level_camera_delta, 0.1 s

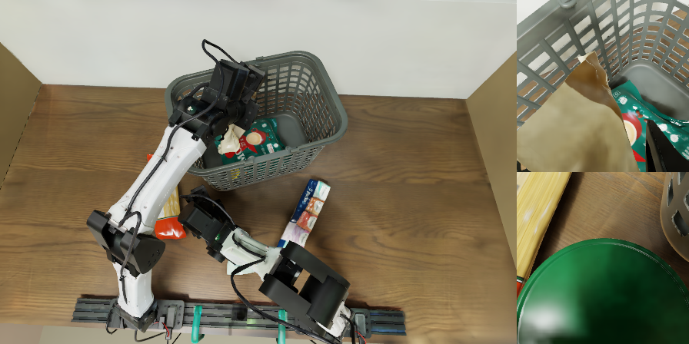R -159 842 220, -33 76 57, 88 2 48, 68. L -23 608 433, 28 71 65, 87 11 -49, 35. Camera 893, 0 93 38, 100 0 0

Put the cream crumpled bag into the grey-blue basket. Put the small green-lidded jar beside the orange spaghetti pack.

R505509502501500497495 L481545504488491503497
